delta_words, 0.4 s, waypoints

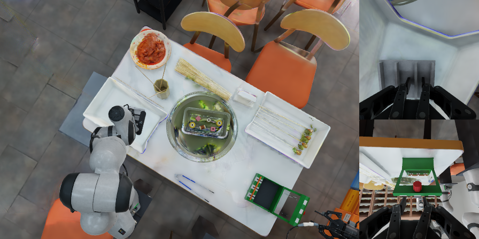R 622 1268 -282, -81 43 41, -46 0 -89, 45. L -273 1437 180, 0 100 1, -22 1 -98, 30. Camera 1475, 0 99 14, 100 0 0

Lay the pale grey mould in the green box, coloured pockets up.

R right 0 tipaway 0 close 1 L right 1 near 1 tipaway 0 close 27
